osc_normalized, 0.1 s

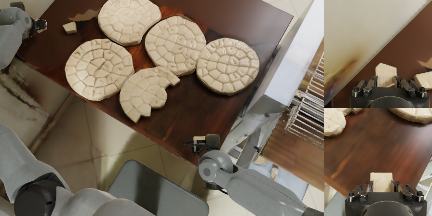R 412 -46 65, 35 24 -90, 54 -84 -1, 39. L 509 788 76, 41 35 -84, 64 -76 -1, 36. Camera 133 -38 1217, 27 16 -95, 51 -86 0

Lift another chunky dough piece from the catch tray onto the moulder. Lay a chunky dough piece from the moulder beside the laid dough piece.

[0.005, 0.021, 0.000, -0.003, 0.001, 0.014, 0.18, 0.000, 0.000, 0.000, 0.000, 0.000, 0.000, 0.23]
